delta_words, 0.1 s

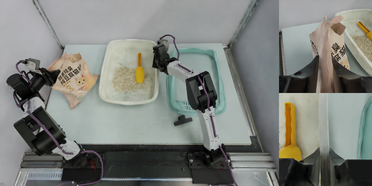R 80 879 733, -9 62 78, 99 16 -1, 14. L -435 719 562, 38 6 93, 93 -7 -37, 20. Camera 949, -2 86 51, 100 3 0

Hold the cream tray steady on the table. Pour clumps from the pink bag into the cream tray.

R right 0 tipaway 0 close 14 L up 13 near 2 tipaway 2 tipleft 2 close 20
